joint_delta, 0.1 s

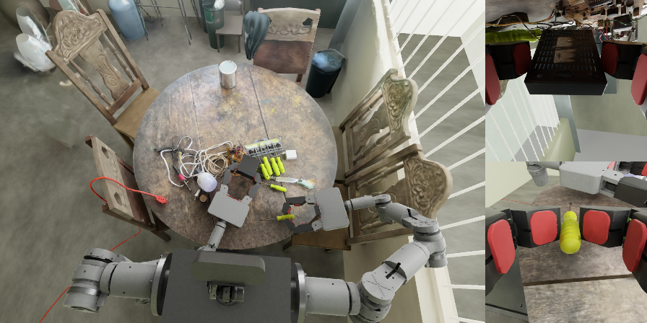R joints -35 38 146 56 0 79 -152, 300 -208 63, -20 92 -34, 98 20 -2, 2. L joints -76 -100 156 -66 118 54 79, 536 -21 62, 95 -31 -7, 32 92 23, 74. Camera 28 -24 1317, 40 2 -91, 8 -100 1

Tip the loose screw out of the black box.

R500500500500500500500498 L477495507584559555402488
